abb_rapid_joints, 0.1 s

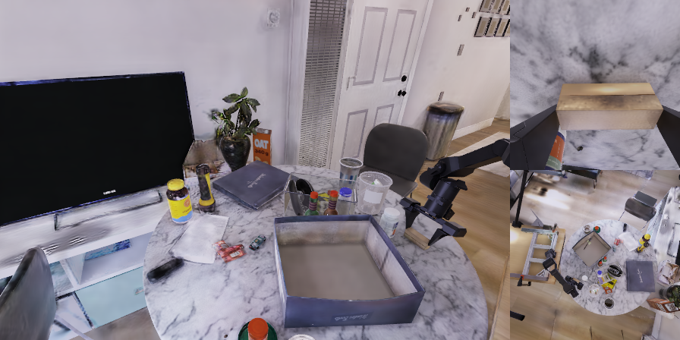R joints -47 127 85 -58 -18 62, 286 -226 31, 11 32 -94, -94 34 0, 71. Camera 181 588 599, 66 -59 -46, -67 -74 -1
MoveAbsJ [-46.7,126.5,85.2,-58.4,-17.5,61.5], vmax, fine, tool0;
g_MoveTo 71.2;

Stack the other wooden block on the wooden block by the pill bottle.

MoveAbsJ [-47.1,126.1,86.6,-60.5,-17.5,61.1], vmax, fine, tool0;
g_MoveTo 86.0;
